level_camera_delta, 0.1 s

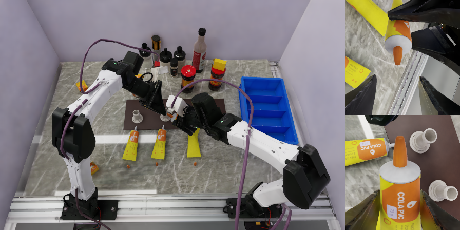R 30 796 470, -68 58 45, 35 -28 89, 41. L -39 749 489, 81 57 -14, 41 -72 -57, 48. Camera 957, 0 85 53, 100 0 0

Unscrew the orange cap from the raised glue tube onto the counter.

R500500500500500500459 L501499501501500500499
